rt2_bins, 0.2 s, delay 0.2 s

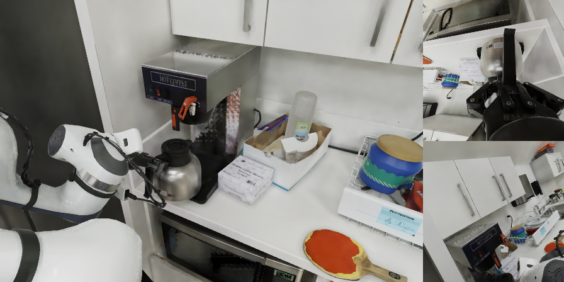R 399 407 162, 77 5 -63, -7 100 -1, 26. Camera -6 -202 703, 61 58 -54, 69 -72 0

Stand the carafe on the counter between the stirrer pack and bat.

0 128 128 128 128 128 128 254
